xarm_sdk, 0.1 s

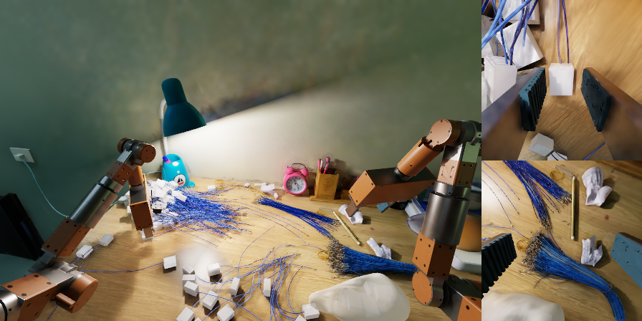R 547 -347 158, 37 7 -93, 18 -98 -1, 88. L 597 296 38, 0 0 -100, -92 -39 0, 32. Base. Camera 51 3 574, 88 0 -47, 0 -100 0
right.set_servo_cartesian([547.5, -347.1, 157.6, -179.6, -22.1, 10.4])
right.set_gripper_position(850)
left.set_servo_cartesian([597.1, 296.0, 38.0, 179.9, 0.0, -67.2])
left.set_gripper_position(308)
base.move(0.0, 0.0, 0.0)

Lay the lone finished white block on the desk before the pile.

right.set_servo_cartesian([547.5, -346.9, 157.8, -179.6, -22.1, 10.4])
left.set_servo_cartesian([597.3, 295.8, 35.7, 179.8, 0.0, -67.2])
left.set_gripper_position(307)
base.move(0.0, 0.1, 0.0)
